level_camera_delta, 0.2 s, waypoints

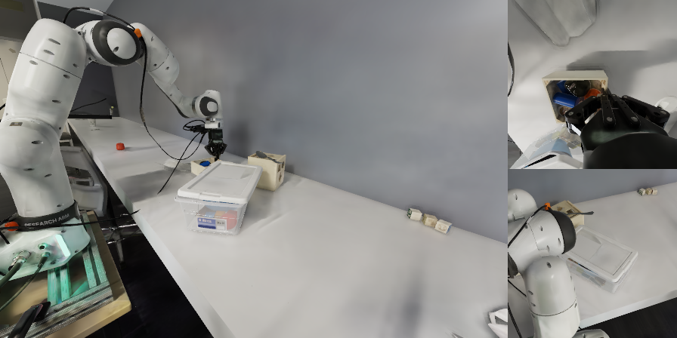R -186 296 1003, 5 100 -6, 70 1 71, 6. Camera 370, 1 32 95, 100 -5 0

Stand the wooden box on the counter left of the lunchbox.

R507520502499502498494
